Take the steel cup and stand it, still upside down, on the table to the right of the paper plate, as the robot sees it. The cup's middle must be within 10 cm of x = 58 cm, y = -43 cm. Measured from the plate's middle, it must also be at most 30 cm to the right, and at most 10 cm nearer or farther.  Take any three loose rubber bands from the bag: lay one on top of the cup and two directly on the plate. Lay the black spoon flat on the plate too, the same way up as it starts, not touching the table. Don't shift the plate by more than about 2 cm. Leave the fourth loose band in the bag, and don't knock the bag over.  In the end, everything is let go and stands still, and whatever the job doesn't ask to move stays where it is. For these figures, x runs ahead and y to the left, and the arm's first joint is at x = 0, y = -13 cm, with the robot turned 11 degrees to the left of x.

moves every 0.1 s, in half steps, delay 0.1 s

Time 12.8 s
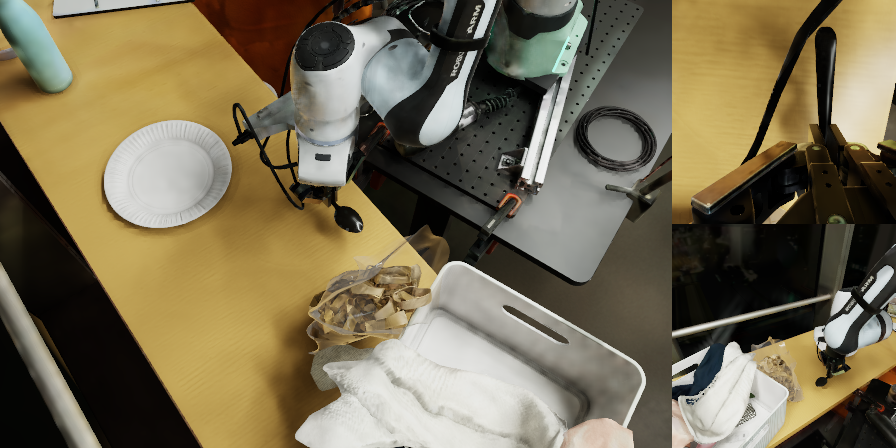C562 R495715376500600500576500565010e556561418

R492502495
R494500496
R496500496
hold
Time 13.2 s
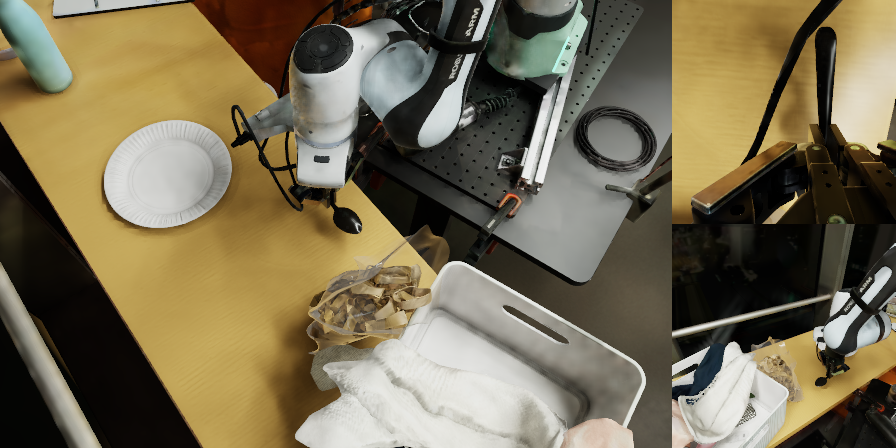C562 R495715375500600500576500565010e556562417

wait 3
R480490505
R461482511
R441482518498504500491
R428484527500510498491
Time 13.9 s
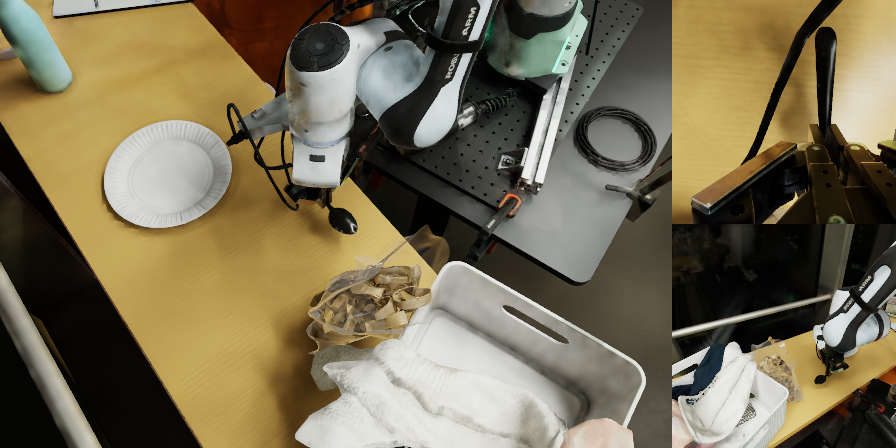C562 R491714375498600499577502564010e555562418

R424490531500522496491
R422496531500534494491
R422500527500544494491
R420502523500550494491
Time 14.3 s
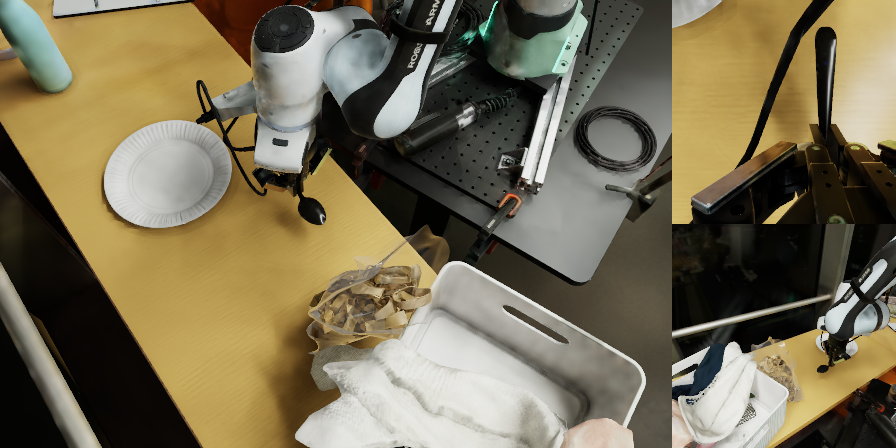C562 R478712380497600500585503552010e551564418

R418504521500550494491
R417506519498548494491
R414508520498546494491
R414508520498544494491
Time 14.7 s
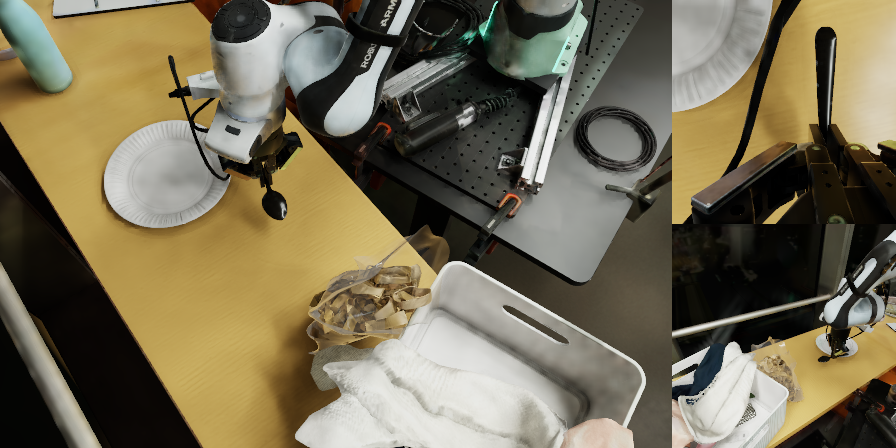C562 R467712384497600500594503533010e547567417

R412508520498544494491
R413508518498542494491
R413508518498544494491
R413510518496546494491
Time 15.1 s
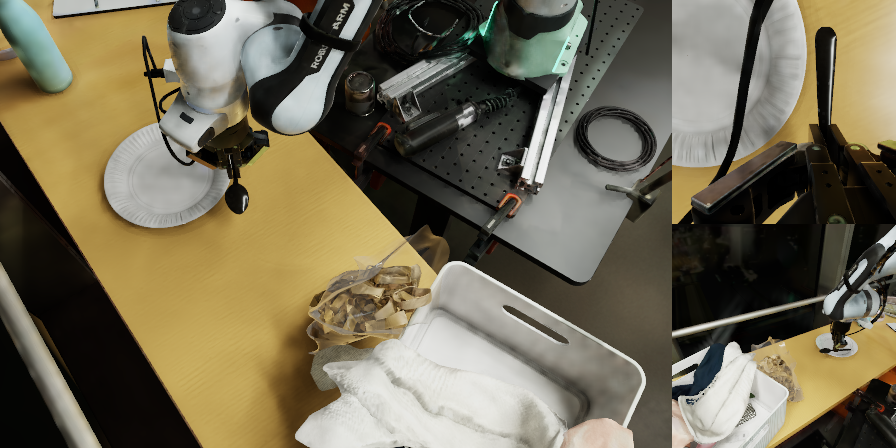C562 R454713388497600501599503513010e541572415

R413512518496550494491
R411514518496552494491
R415514516496552494491
R419516513496554496491
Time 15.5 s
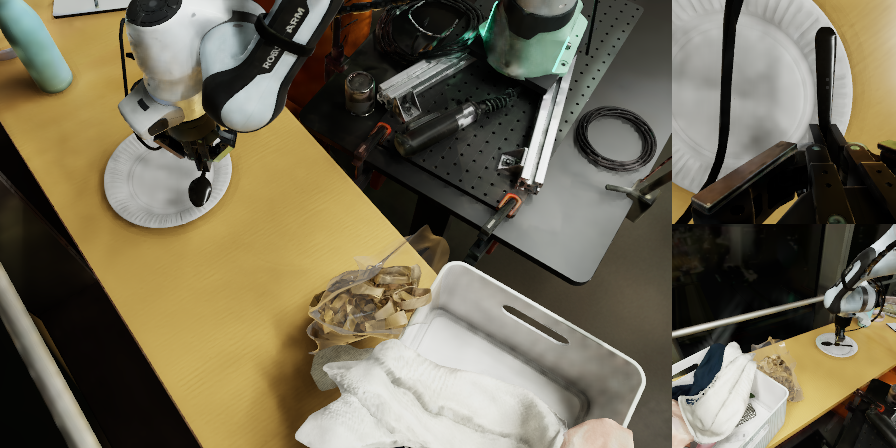C562 R439714393498600501599502485010e534579414

R421520513496540496491
R425522511496528496491
R443518506496516494491
R454524505496510494491
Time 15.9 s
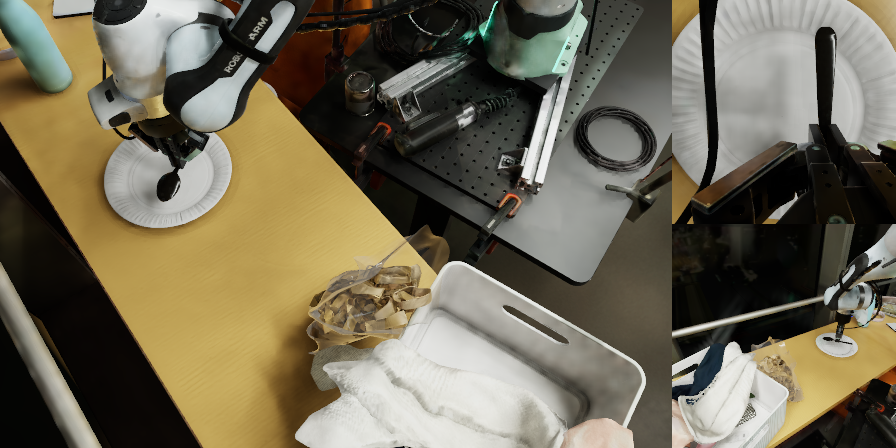C562 R428716396497600501595503469010e529587413

R464526502496506494491
R470528498496504496491
R476524496496504496491
R486522493494504494491
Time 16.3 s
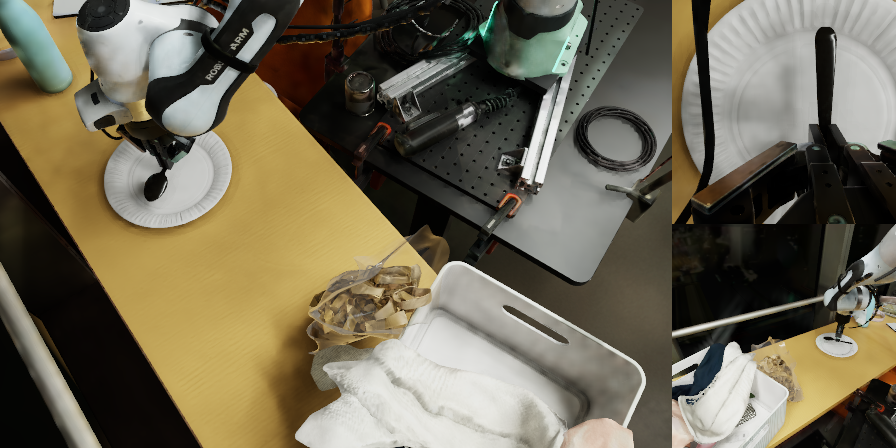C562 R424720397497600503595503468010e525592413

R493520491494504494491
R497518490492502493491
R501516490492502495491
R501516490492502495491
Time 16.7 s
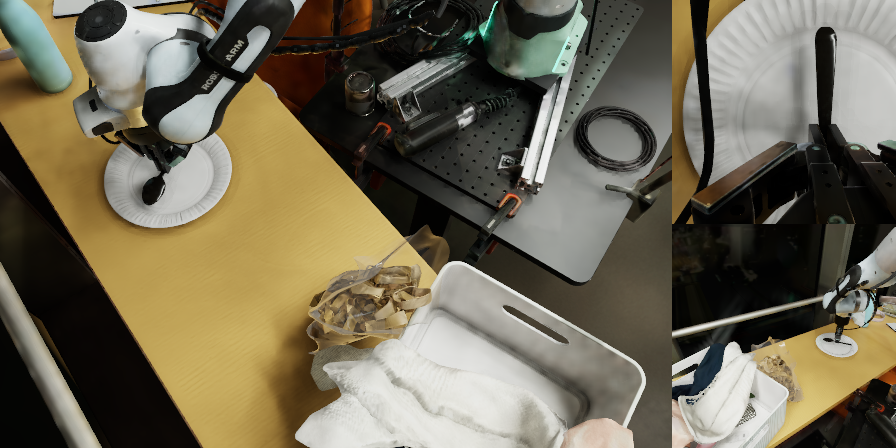C562 R423724397498600503595503468010e524595413

R501514490492502495491
R499510490492502495491
R499506492492502495491
R499502492492502497491
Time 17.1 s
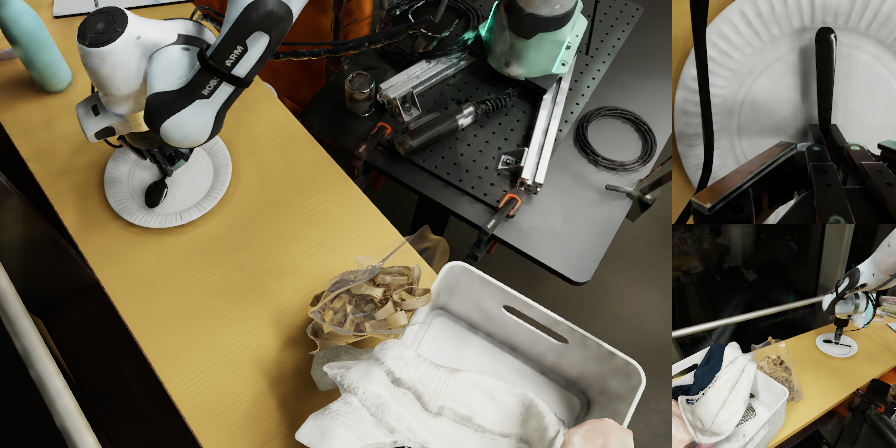C562 R423726397498600503595503468010e523597413

R499498492492502497491
R499498490492502497491
R499498490492502497491
R498498494494502498491
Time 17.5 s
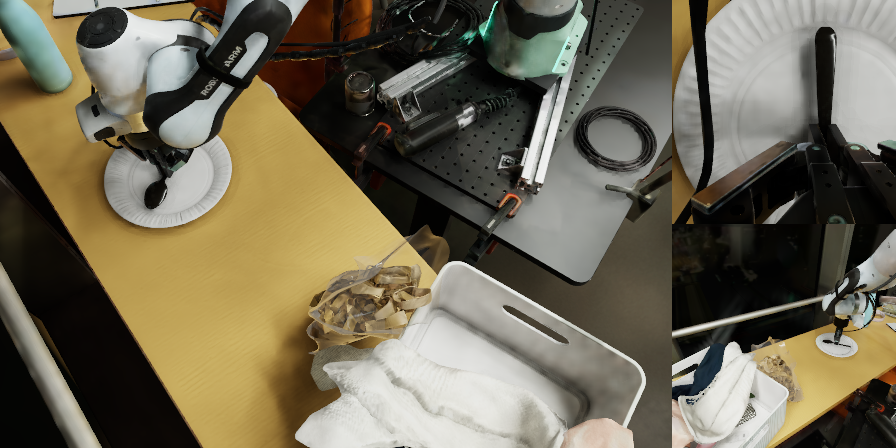C562 R423726397499600502594502467010e523597413

hold
hold
R504498498
R504498498
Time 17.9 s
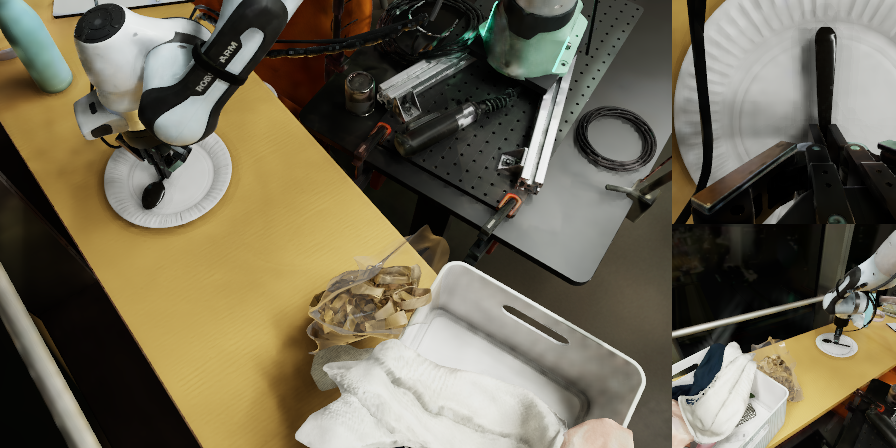C562 R422726396499600500594501466010e522597414

R504500498
hold
hold
hold
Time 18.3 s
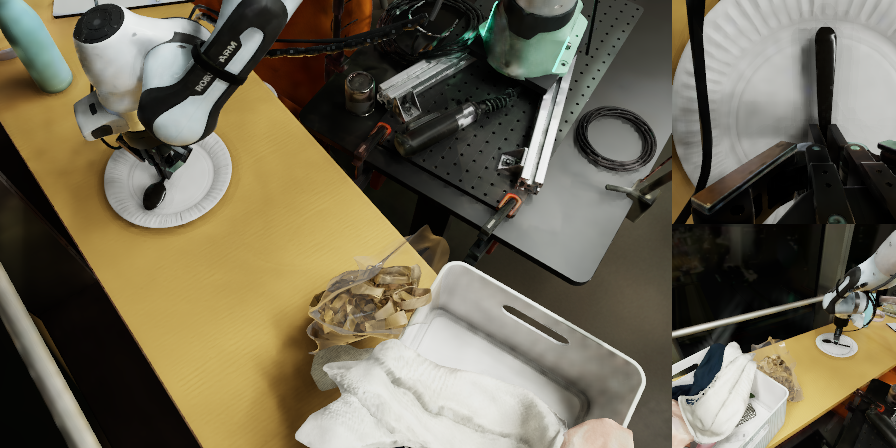C562 R422726396500600500594500466010e522597414

hold
R502498502500500500519
R502498502500500500519
R502498502500500500518
R502496502500500500510
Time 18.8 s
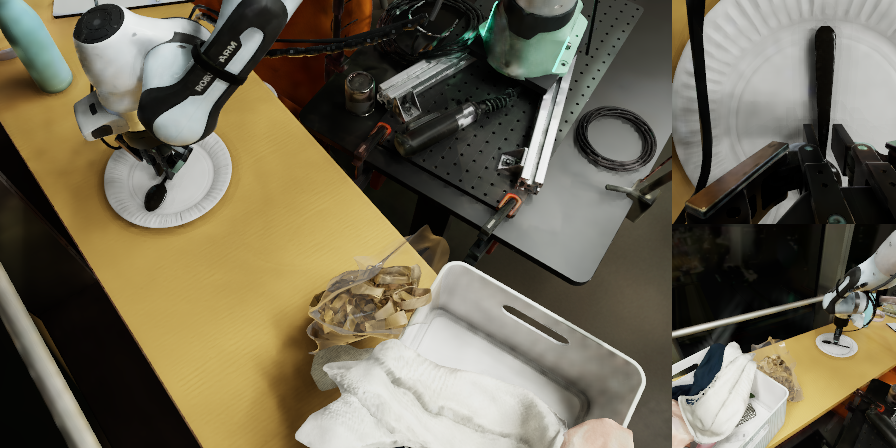C562 R423726396500600500594500466026e522597414

R502468502
R504438502
R529424514500506500505
R556418526502512500505
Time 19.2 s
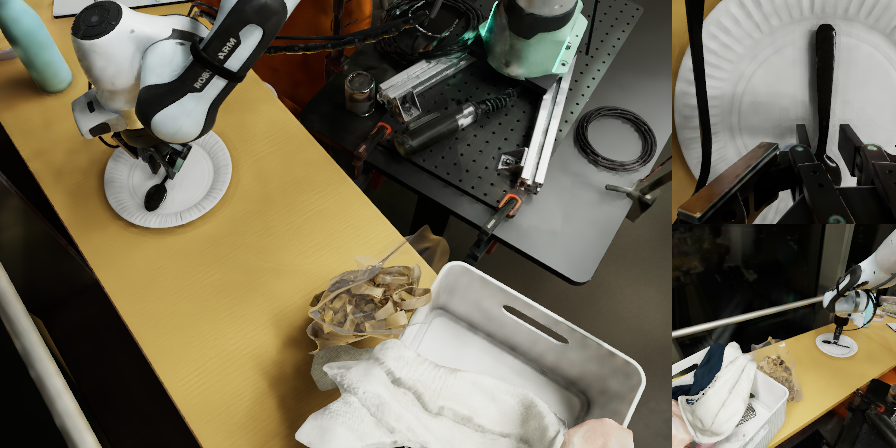C562 R422722396499600499594500466029e524594414

R586434538502516498508
R605450545502520498500
R613462548502522500508
R613468548502524502505
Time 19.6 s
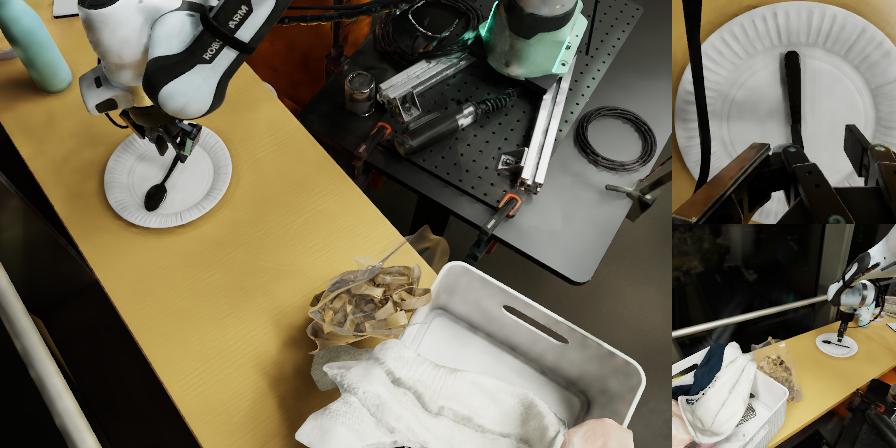C562 R430715399501600499592499461037e528585415

R613470548502526504508
R611470545502526504505
R609468545502526504508
R607466545500526504505
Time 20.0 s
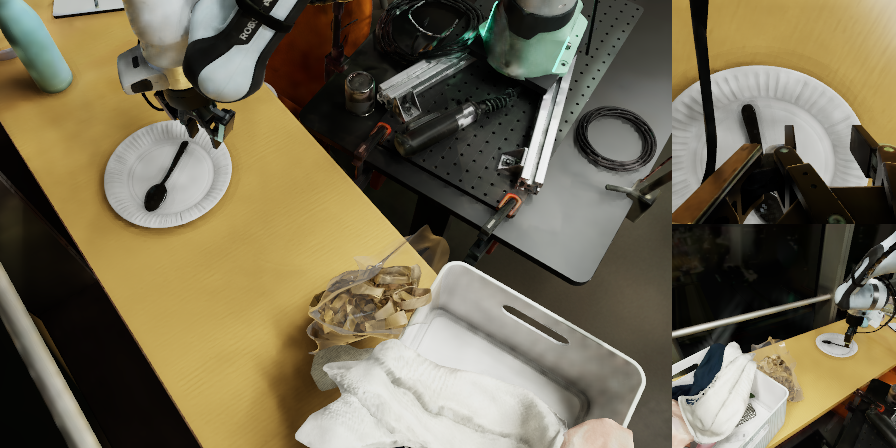C562 R445712406502600500587498451047e537574418

R605466545500524506508
R605466545500524506500
R607466543500524506508
R608466541500524504500
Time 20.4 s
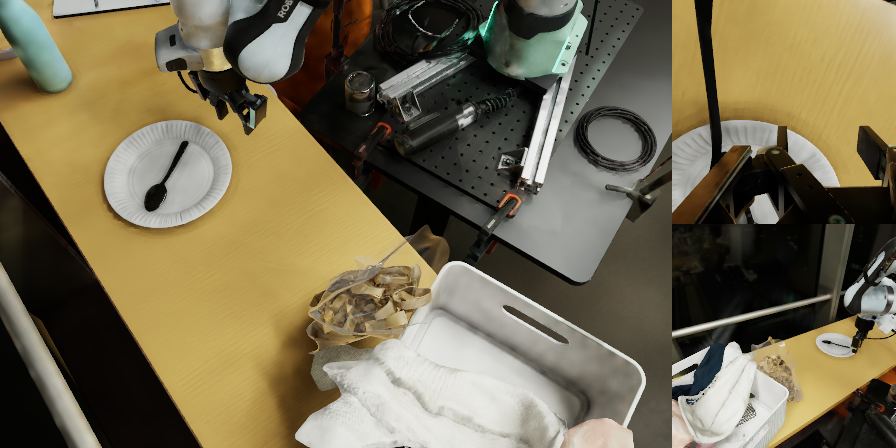C562 R459710413502600500581498442056e545566421

R606466541502524504508
R603466543502522506500
R604468541500522506508
R604468539500522506500
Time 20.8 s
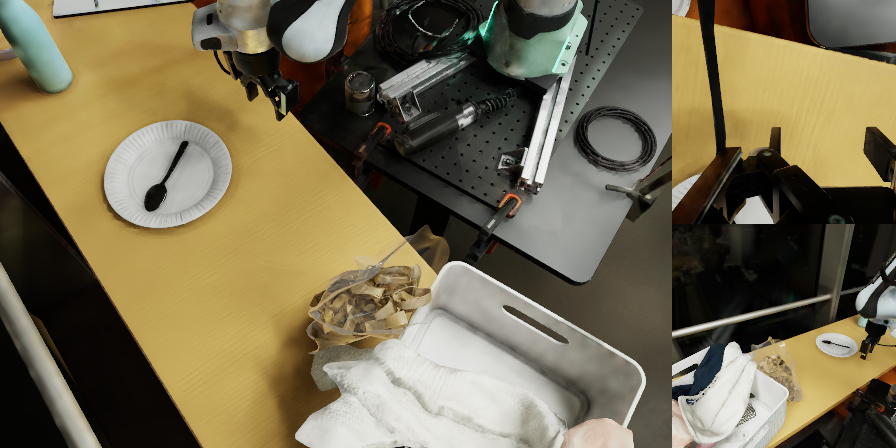C562 R472707419502600501574499433065e553559428

R606470537498524506509
R604470535498524506505
R606472531496526506510
R604474529494528506506
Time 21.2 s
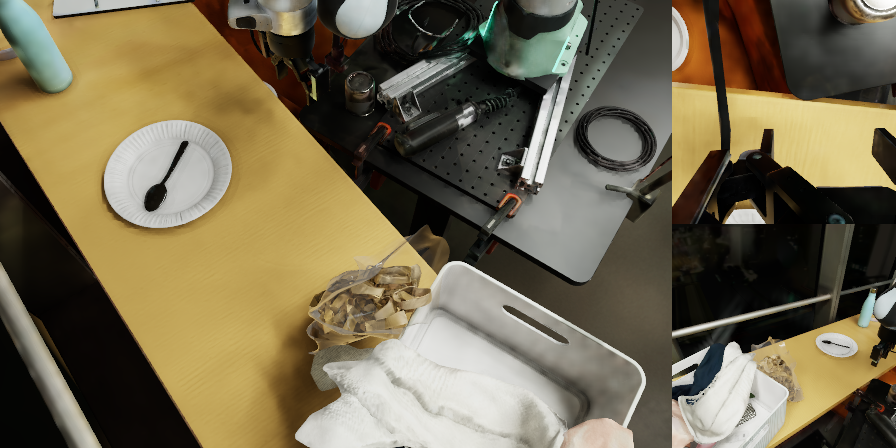C562 R485704427502600504567502425074e560553438

R605478525492532505514
R599482519490532505510
R576484507489526507508
R564488504489516507500
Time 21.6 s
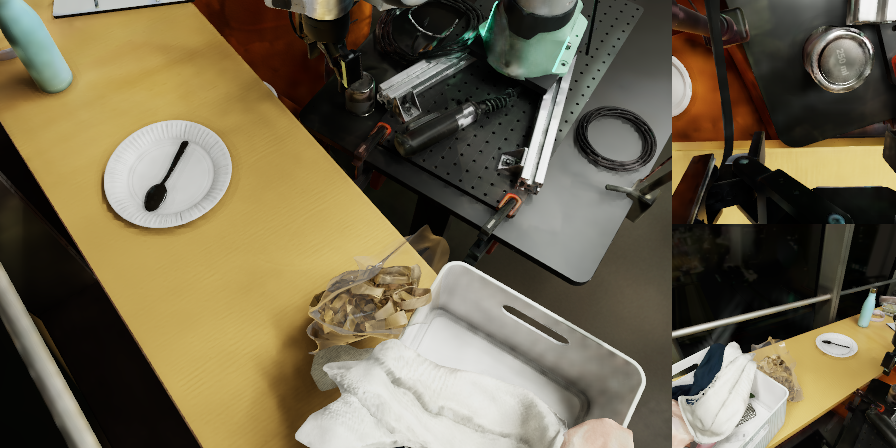C562 R497703432503600504557502418088e567549451

R554492504491510507500
R548496503494506506500
R542498501494504506500
R532502496496502506500
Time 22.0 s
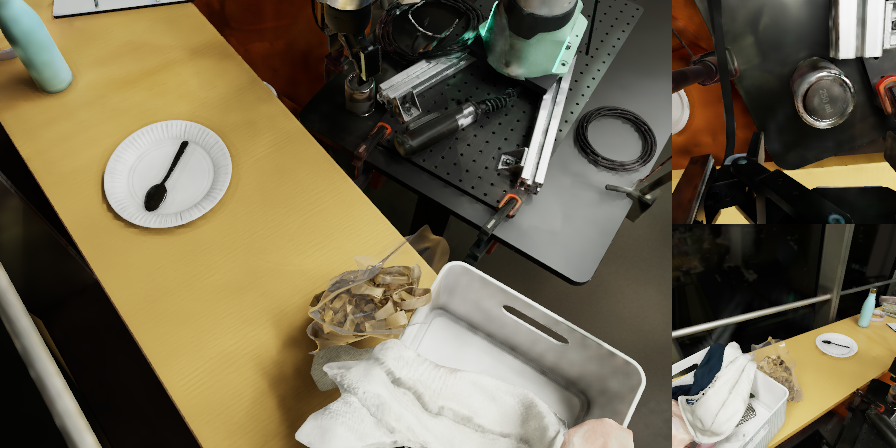C562 R506702435503600502553500415088e572548460

R526504496495502508500
R520506495495502508500
R520508495496502506500
R514506493498502506500
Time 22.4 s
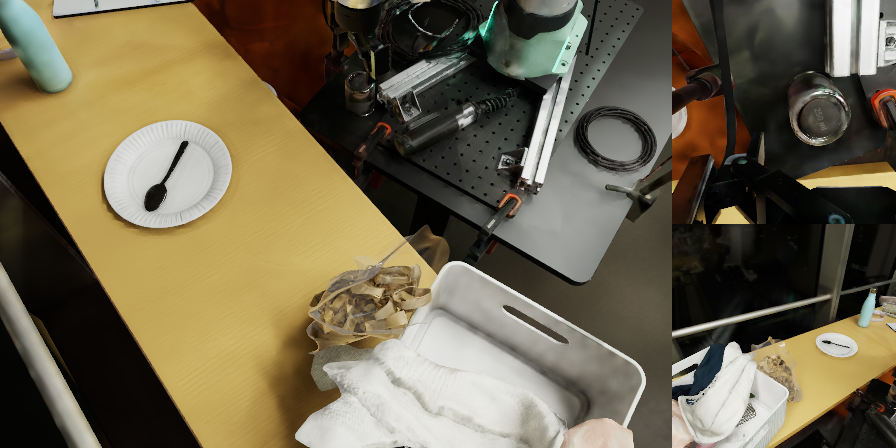C562 R509703436502600501553500415088e574548462

R509508493498502506500
R505512492498502506500
R505512492498502506500
R502510494
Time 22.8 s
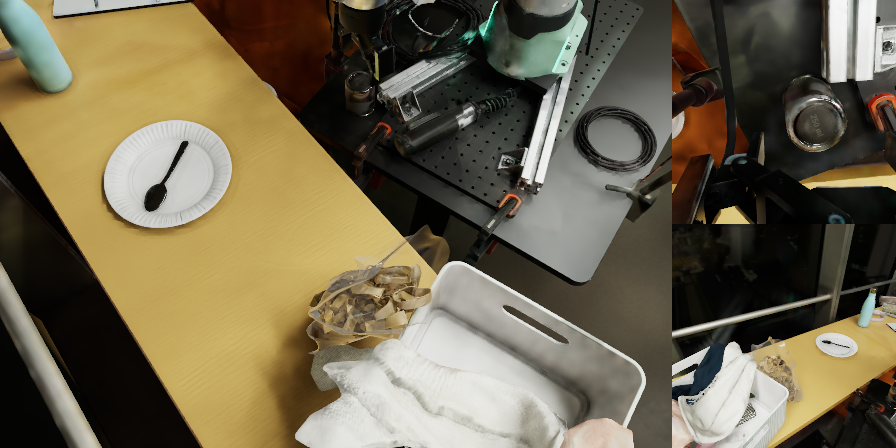C562 R510704435501600501553500415088e574548462

R502510496
R500508496
R500508496
R500506496
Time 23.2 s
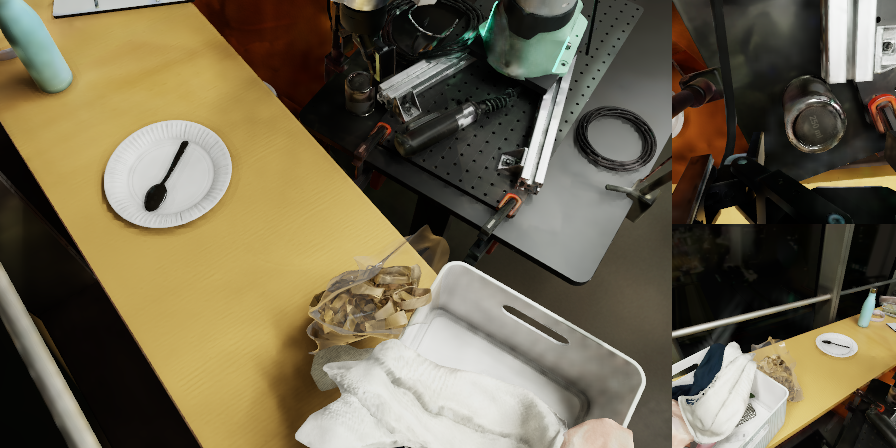C562 R510704435501600500553500415088e573548461

R502506496
R502504498
hold
hold
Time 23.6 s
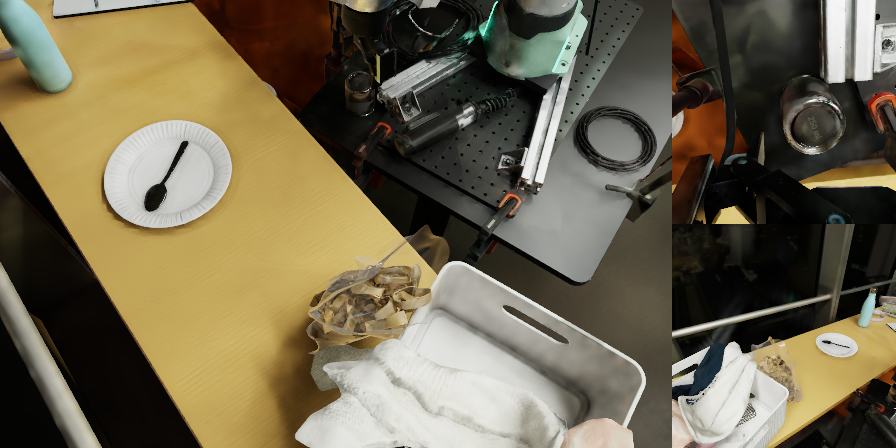C562 R510705435500600500552500414088e573548460

hold
hold
hold
hold
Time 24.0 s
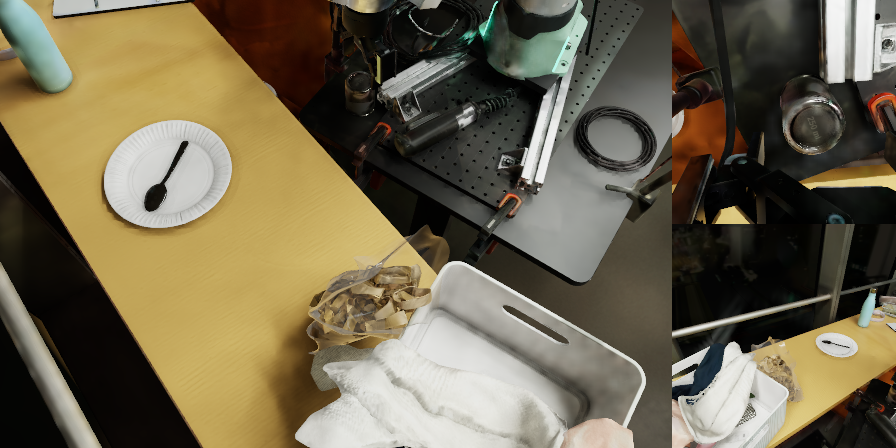C562 R510705435499600500552500414088e572548460

hold
R498516502
R498534504
R498552504
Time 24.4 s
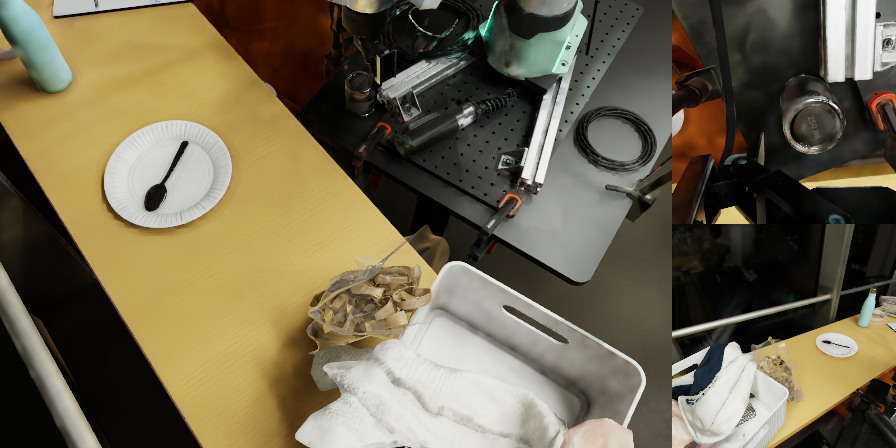C562 R510706435499600499551500414088e572548459

R499566510
R495564514506496500500e434530345
R495562516508494501500e435534359
R495554512508492501500e442536384
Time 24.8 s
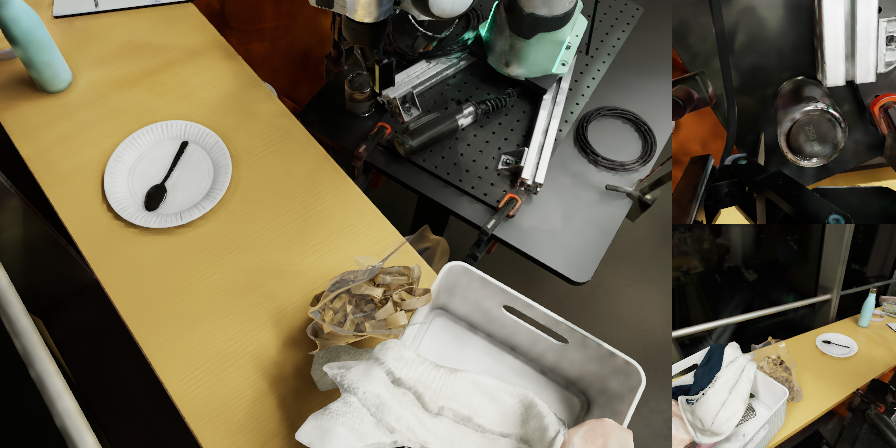C562 R510712434499600497549498413088e565550446

R497550510506492498500e446534410
R497538508504494498500
R494522506
R494510502
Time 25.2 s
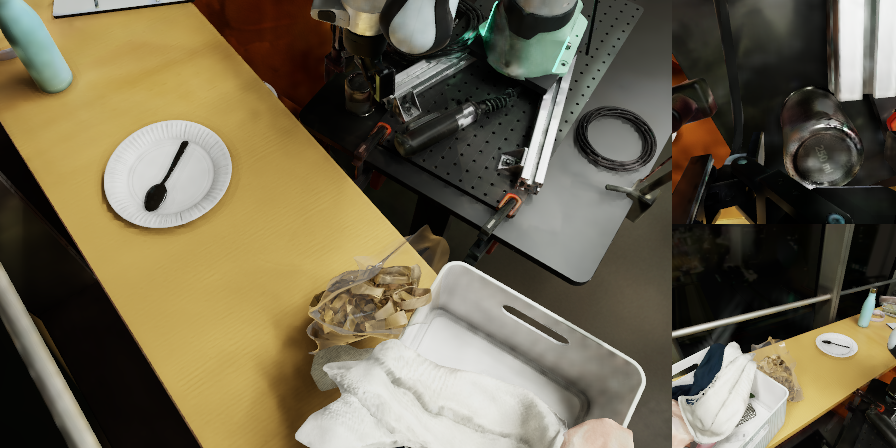C562 R511718436499600501551501414088e560553435

R494502496
R496500494
R497500492
R496500494498498500460
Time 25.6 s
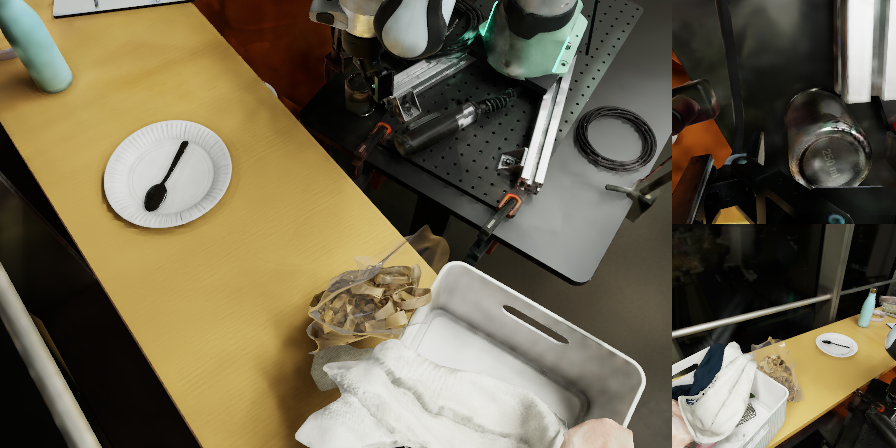C562 R510718436499600501551501414088e558554434

R498500496500498500460
R500500498500498498460
R502500500500500498460
R502502500500500498460
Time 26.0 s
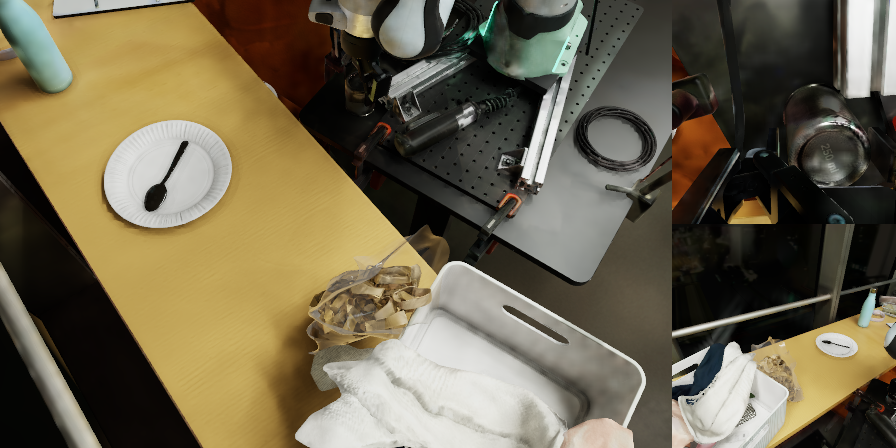C562 R510718435499600500552501414058e558554434

R502502500500500498460
R502502500500500498460
R502502500500500498460
R502502500500500498460
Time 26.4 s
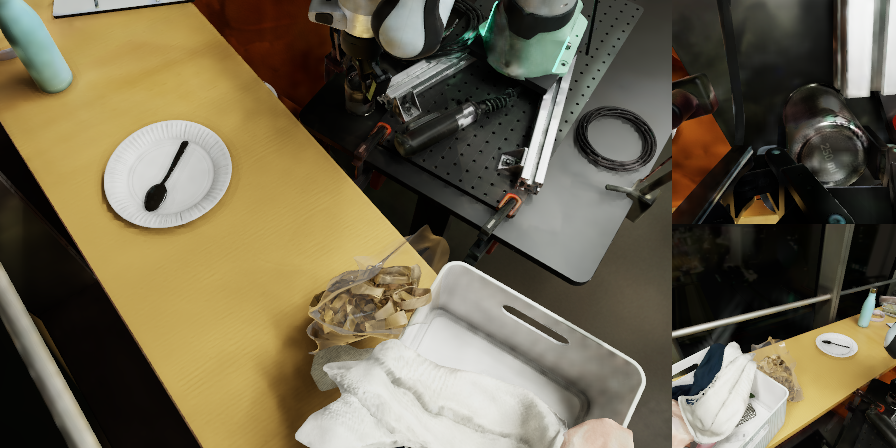C562 R510718435499600500552501414055e558554434

hold
hold
hold
hold
R502472500
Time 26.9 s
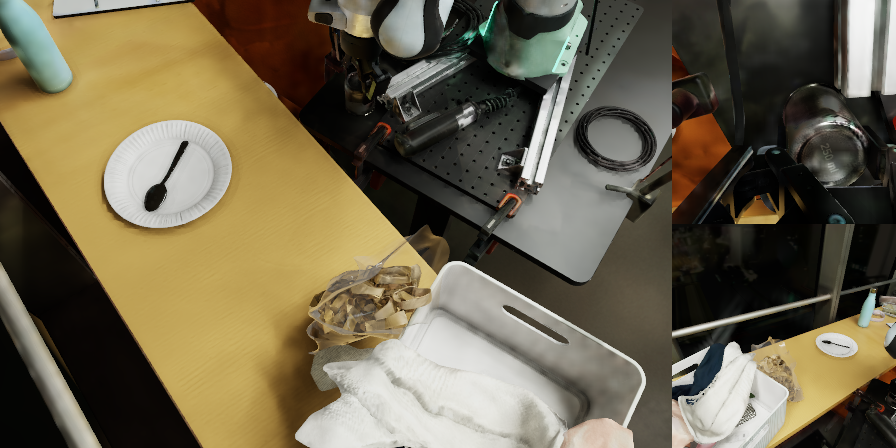C562 R509718436499600500552500415055e559554435

R502444498
R506418496e588456688
R519394485494504500490e619456732
R532390478490506501490e629460739
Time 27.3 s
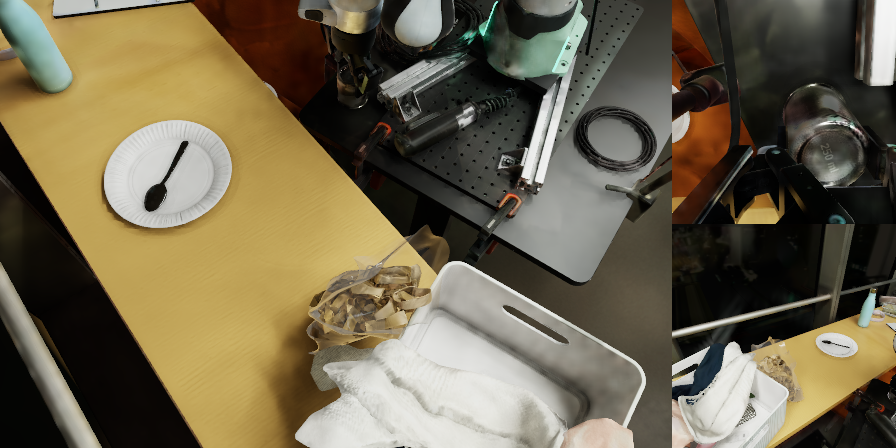C562 R506715438500600505554504416055e561553438

R536390478488506501490e635470735
R531398484488508505490e630480711
R523410487487508507490e619490678
R517432485486508507490
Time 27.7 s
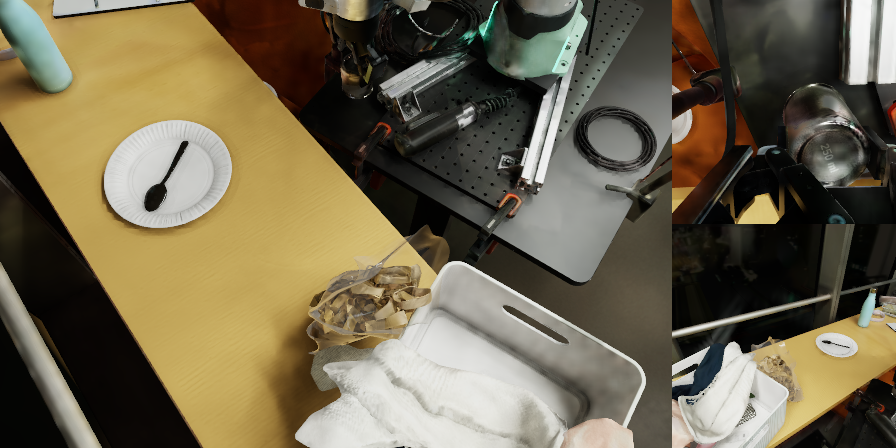C562 R508705438502600506554504416055e570549457

R516456477486506505490
R514476477490504503490
R511488481494504502490
R511492485
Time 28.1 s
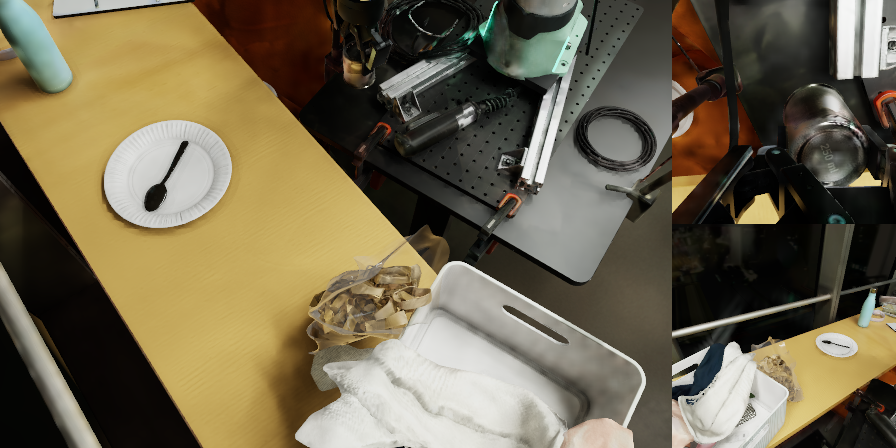C562 R509701437500600502553502415055e577548468

R509492487
R507490486
R505490488
R503492492
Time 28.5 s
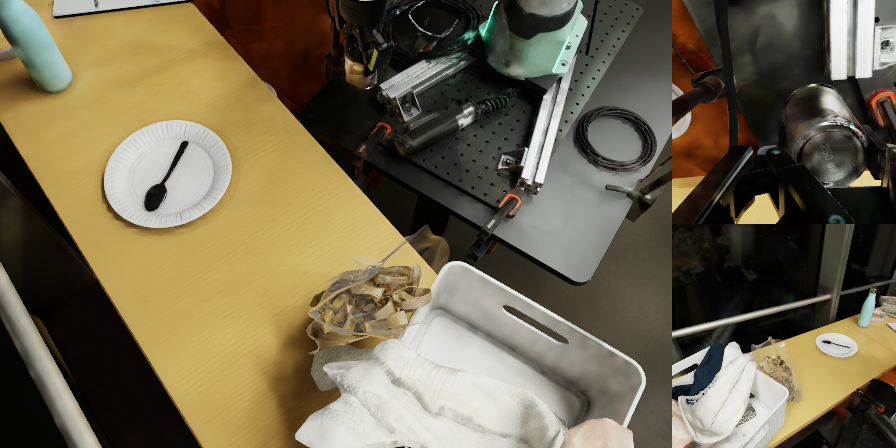C562 R510700436500600501552501414055e578548469

R502496498
hold
hold
hold
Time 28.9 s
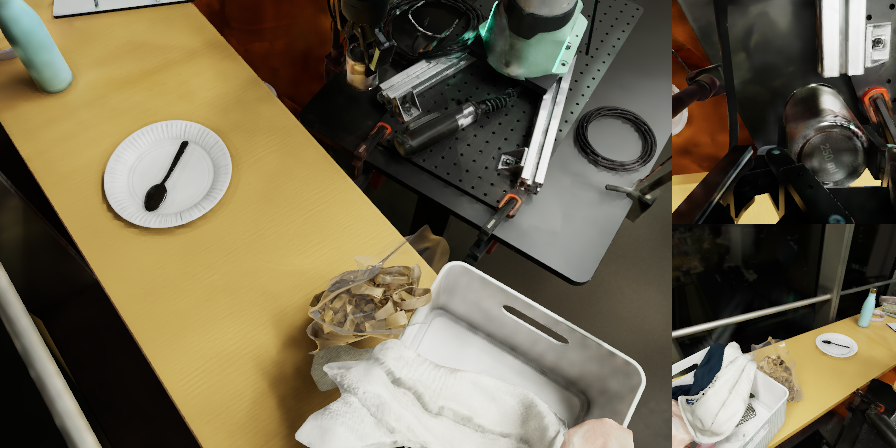C562 R510699435500600500551500414055e580549471

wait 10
R478490503
R458480503
R429476505500504500490
R412478504500508500490
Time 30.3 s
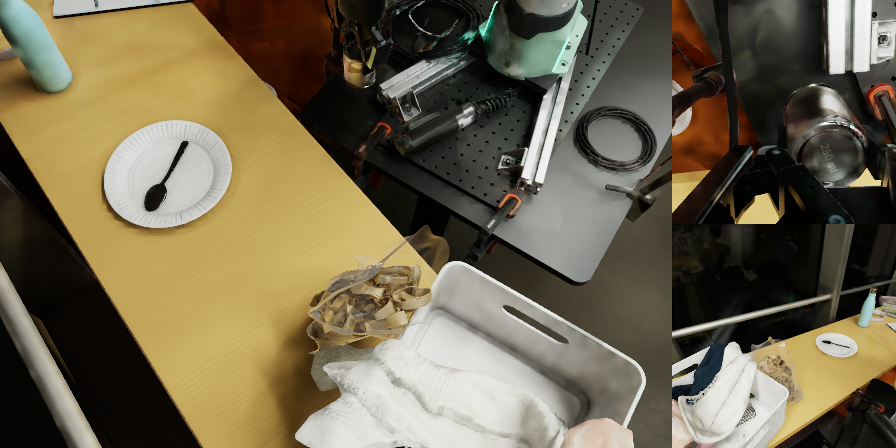C562 R507698436499600501551501414055e579549470

R401486506500508498490
R397494507500508498490
R395502509502506498490
R393504509504506498490
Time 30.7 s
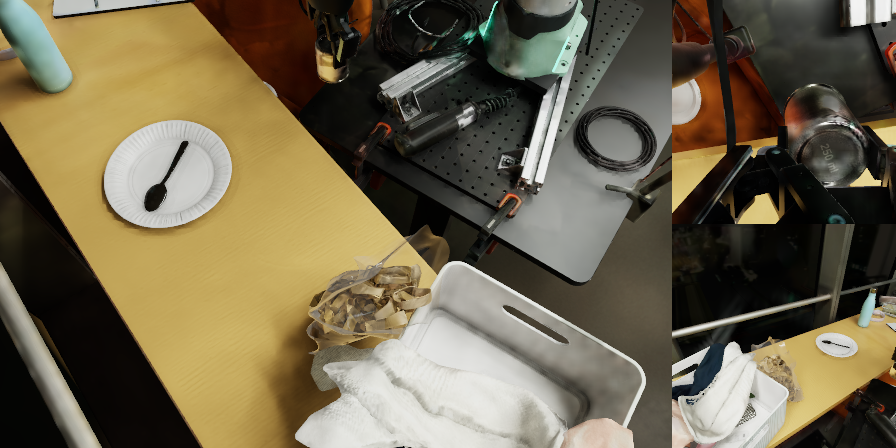C562 R495695436499600498546499411055e574549465

R391508509504506498490
R389508509506504500490
R387510511508504501490
R387512511508504501490
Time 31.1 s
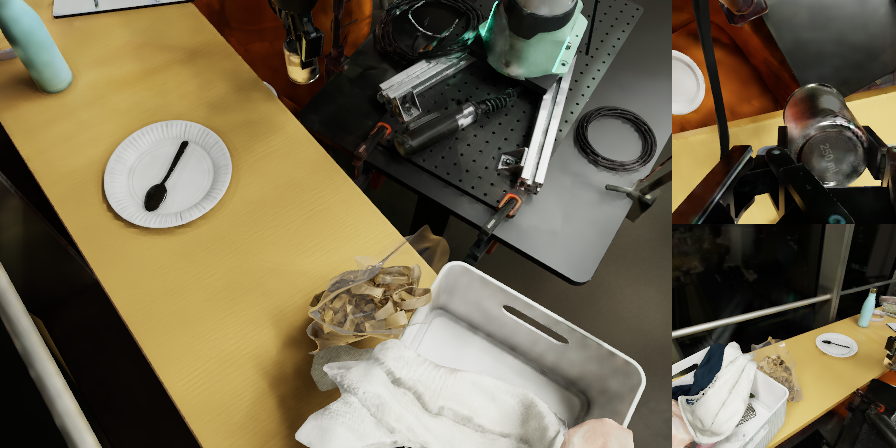C562 R479695437500600497541497409055e564550448

R387514507508506501490
R387516505506506500490
R387518505504508500490
R387518505502508500490
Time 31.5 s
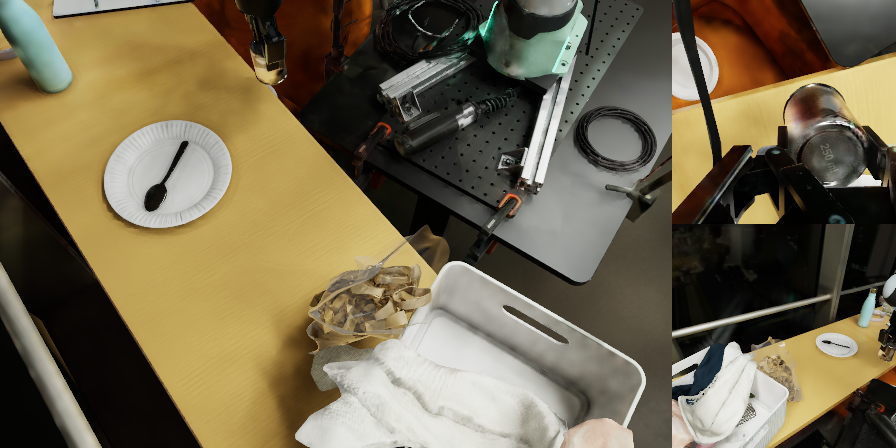C562 R467697437499600500538500407055e556555434

R388516501500508500490
R388516499500508500490
R386516494500508500490
R384518492498508500490
